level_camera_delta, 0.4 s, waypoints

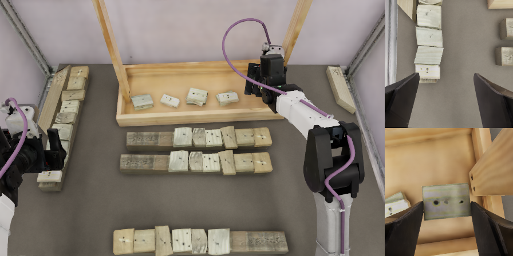R 226 795 630, 7 60 79, 99 2 -10, 66. L -377 679 327, -1 65 76, 100 0 2, 80. Camera 875, -1 86 51, 100 1 0

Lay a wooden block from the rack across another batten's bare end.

R490430450503486500459 L500500500500500500499
